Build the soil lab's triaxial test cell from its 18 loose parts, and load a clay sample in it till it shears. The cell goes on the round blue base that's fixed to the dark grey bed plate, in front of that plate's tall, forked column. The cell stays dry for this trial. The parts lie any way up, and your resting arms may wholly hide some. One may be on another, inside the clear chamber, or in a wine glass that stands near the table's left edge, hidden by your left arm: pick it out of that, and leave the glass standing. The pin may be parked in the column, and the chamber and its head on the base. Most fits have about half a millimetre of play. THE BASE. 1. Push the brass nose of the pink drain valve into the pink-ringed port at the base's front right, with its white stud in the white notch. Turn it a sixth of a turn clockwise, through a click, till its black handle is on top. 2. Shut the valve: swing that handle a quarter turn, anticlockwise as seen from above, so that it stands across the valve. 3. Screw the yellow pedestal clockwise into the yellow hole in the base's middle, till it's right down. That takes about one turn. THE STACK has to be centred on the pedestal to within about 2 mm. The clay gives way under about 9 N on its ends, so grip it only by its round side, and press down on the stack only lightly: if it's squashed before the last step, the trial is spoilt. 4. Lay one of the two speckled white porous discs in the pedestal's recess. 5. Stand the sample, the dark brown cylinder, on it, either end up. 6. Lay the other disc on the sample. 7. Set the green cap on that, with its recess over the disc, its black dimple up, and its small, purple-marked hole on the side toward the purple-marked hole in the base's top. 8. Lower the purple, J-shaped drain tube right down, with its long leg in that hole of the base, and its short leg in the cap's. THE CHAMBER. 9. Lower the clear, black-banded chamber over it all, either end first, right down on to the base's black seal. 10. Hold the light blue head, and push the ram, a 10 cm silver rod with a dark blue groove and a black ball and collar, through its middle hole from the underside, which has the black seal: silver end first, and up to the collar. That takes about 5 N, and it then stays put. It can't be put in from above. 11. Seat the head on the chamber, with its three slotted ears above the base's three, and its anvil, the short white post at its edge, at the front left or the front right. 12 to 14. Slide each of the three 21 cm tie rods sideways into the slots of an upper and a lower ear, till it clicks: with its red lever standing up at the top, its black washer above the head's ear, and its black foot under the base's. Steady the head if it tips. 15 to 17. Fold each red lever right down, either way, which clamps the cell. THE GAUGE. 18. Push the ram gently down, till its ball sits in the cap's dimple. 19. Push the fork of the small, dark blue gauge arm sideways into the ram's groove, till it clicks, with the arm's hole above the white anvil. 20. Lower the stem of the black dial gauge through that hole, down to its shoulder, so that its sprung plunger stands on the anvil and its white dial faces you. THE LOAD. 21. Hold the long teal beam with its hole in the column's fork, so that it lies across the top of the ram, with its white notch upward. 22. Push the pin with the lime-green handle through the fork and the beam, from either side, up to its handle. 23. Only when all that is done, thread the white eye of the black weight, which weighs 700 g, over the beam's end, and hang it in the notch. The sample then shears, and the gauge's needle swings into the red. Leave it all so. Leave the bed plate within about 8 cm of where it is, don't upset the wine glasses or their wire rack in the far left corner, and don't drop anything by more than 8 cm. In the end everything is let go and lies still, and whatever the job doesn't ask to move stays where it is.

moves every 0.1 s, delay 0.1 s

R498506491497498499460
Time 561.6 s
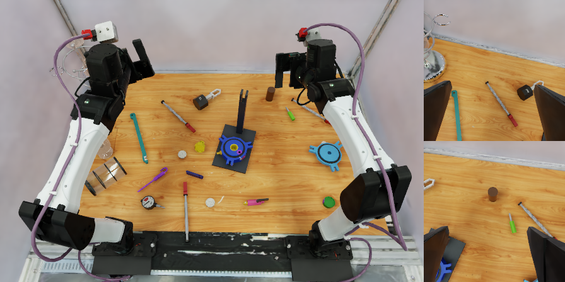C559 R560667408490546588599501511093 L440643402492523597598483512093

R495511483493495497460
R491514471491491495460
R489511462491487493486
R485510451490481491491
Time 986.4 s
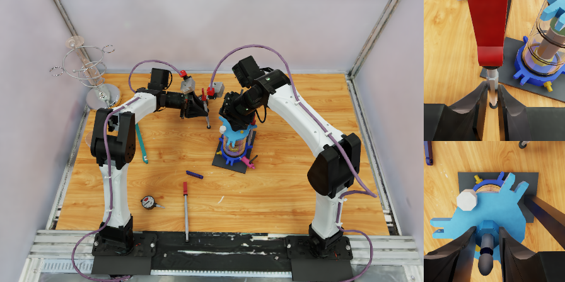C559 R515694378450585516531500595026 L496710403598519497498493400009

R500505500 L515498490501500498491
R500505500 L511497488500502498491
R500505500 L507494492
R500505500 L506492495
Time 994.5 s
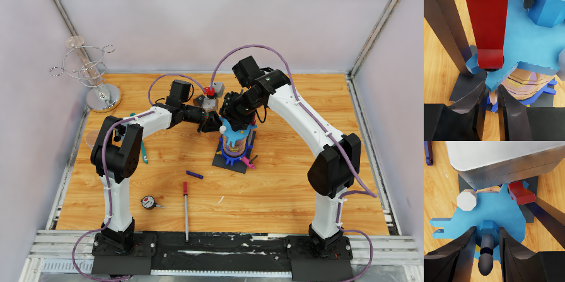C559 R515694378450585516531500595026 L510709388596528494493502400020

R500505500 L498509503
R500505500 L497517503496499502500
R500505500 L497518503496499502500
R500505500 L498518503496499502500
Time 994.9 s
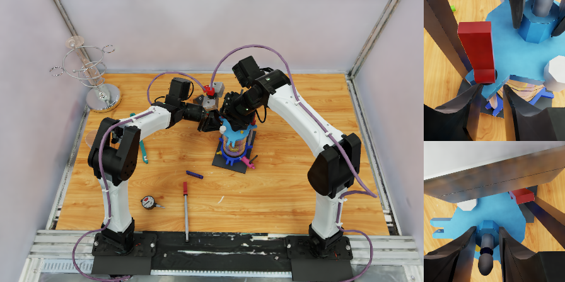C559 R515694378450585516531500595026 L510707388596527495493505400020

R500505500 L498518503496499502500
R500505500 L498518503496499502500
R500505500 L498518503496499502500
R500505500 L498517502496499502500
R500505500 L497515502497498502500
R500505500 L497510501498498502500
R500505500 L497504501
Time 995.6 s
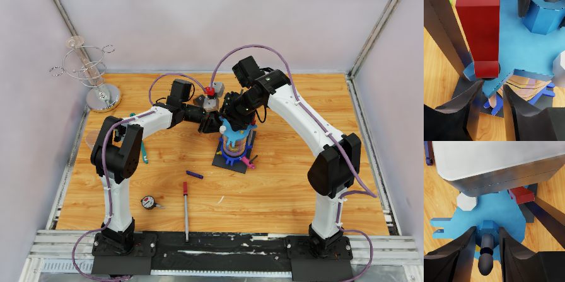C559 R515694378450585516531500595026 L511711388596528494493502400020

R500505500 L497503501
R500505500 L498503501
R500505500 L498503500
R500505500 L499503500
R500505500 L499503500
R500505500 L499502500
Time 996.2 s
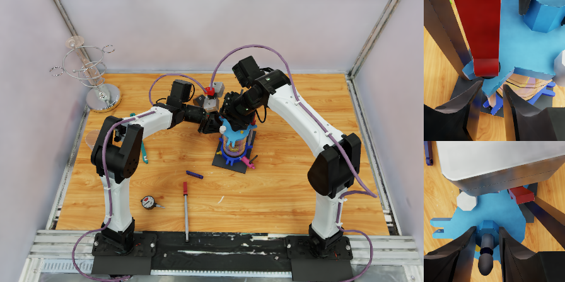C559 R515694378450585516531500595026 L510711388596528494493501400020

R500505500
R500505500
R500505500 L500498501
R500505500 L500498501
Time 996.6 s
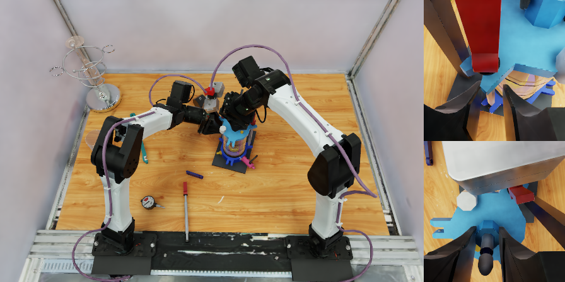C559 R515694378450585516531500595026 L510712388595529494494500400020

R500505500 L500498501
R500505500 L500498501
R500505500 L500497501
R500505500 L500498501
R500505500 L501498501
R500505500 L495500496499502499500
R500505500 L490503491497504499500
R500505500 L479504492496503499500
R500505500 L469505493496503498500
R500505500 L459503497494497499500
R500505500 L455501499493491499500
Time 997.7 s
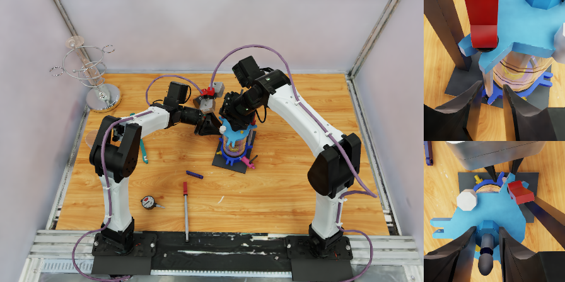C559 R515694378450585516531500595026 L504715388595530494495497400020

R500504500 L457498488487485501500
R500505500 L462492479482481501500
R500505500 L468492466473478504500
R500505500 L472496457466475507500
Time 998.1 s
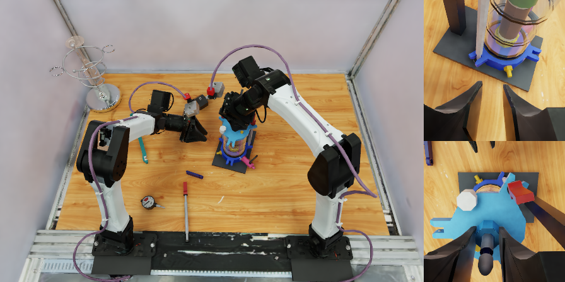C559 R515694378450585516531500595026 L491717381594533504511479403020

R500505500 L476502454462474510500
R500505500 L479506453462472512500
R500505500 L480507455463471515500
R500505500 L481509454463470517500
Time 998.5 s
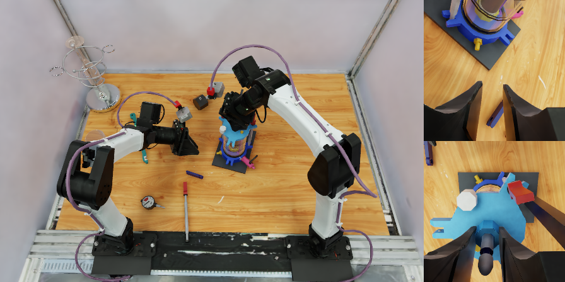C559 R515694378450585516531500595026 L484717367588546513537452420020

R500505500 L483508455465470520500
R500505500 L483510455465469522500
R500505500 L481512455466468525500
R500505500 L479514455467468527500
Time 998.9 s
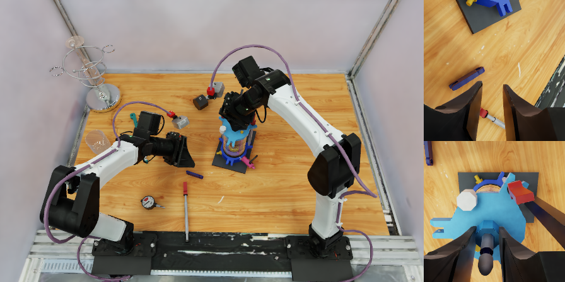C559 R515694378450585516531500595026 L481716355574565519564443448020

R500505500 L477515455469468530500
R500505500 L476514455470468532500
R500505500 L477511458473470534500
R500505500 L479505462476472535500
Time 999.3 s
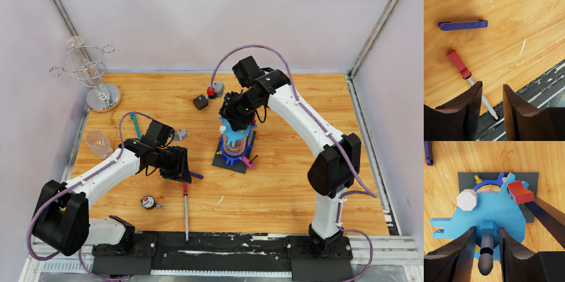C559 R515694378450585516531500595026 L477721341548587512587455482020

R500505500 L481503465479476535500
R500505500 L482507464479479535500
R500505500 L484514464479484533500
R500505500 L487516465480489529500
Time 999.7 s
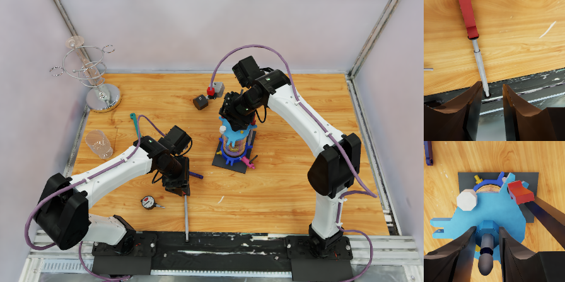C559 R515694378450585516531500595026 L475722330519598500598481503020

R500505500 L498518476485493519500
R500505500 L509519487491496509500
R500505500 L505516492494498506500
R500505500 L499512493495500505500
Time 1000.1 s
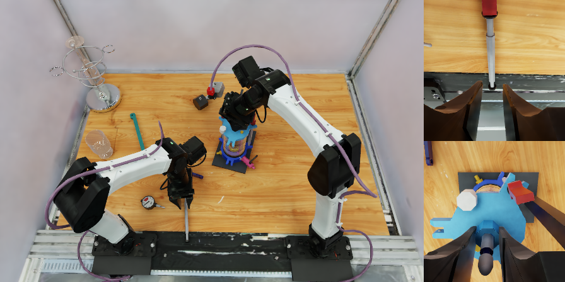C559 R515694378450585516531500595026 L475728324505599488600496508020

R500505500 L495508494496501505500
R500505500 L494505494497501505500
R500505500 L494504494497501504500
R500505500 L494504495497501504500
